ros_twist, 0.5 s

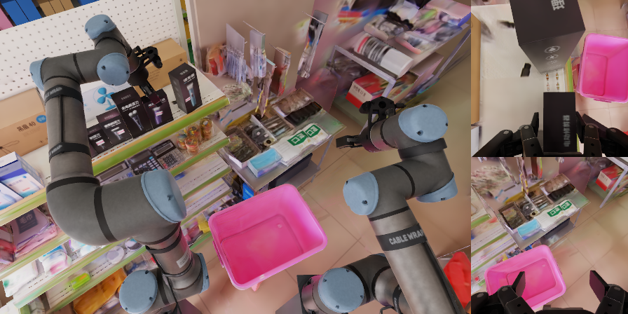R 374 -361 130, 49 1 -87, 1 -100 -1, 88. L 603 299 115, 14 -21 -97, -83 -55 0, 53. Camera -125 9 788, 57 0 -82, -1 -100 -1

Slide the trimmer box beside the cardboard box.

right_twist: {linear: {x: 0.000, y: 0.000, z: 0.000}, angular: {x: 0.00, y: 0.00, z: 0.00}}
right_gripper: {position: 0.088}
left_twist: {linear: {x: 0.014, y: -0.010, z: 0.007}, angular: {x: 0.00, y: -0.01, z: 0.03}}
left_gripper: {position: 0.000}
